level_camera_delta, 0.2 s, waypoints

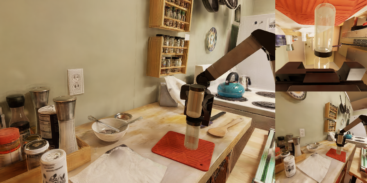R 197 155 532, -51 14 -85, 86 3 -51, 44. Camera 336, 1 23 97, 100 -3 0

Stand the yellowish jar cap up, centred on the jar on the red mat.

R503494497491500499456
